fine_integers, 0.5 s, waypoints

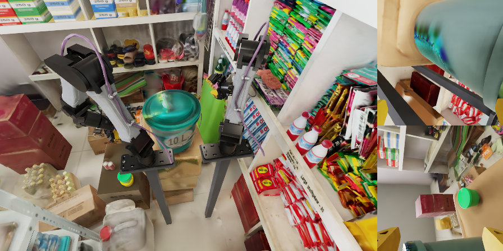R 381 -181 54, 72 60 -35, -14 -37 -92, 70. L 177 244 21, 23 -66 -72, 24 -68 70, 93. Camera -373 54 638, 64 -10 -76, -15 -99 0
38063,-18061,5423,-18864,6614,-7032,7047,17687,24367,2059,23430,3965,1620,9300

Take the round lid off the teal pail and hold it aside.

32285,-15090,5119,-16591,5901,-5728,7010,17683,23428,2674,22745,4026,1652,9300
